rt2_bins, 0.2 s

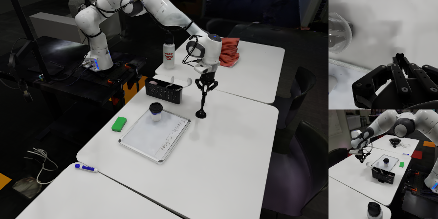R 748 -23 145, -3 0 -100, 98 19 -3, 16. Camera 943 -1058 929, -30 68 -67, 92 40 0

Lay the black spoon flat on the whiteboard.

0 123 115 122 128 127 125 255
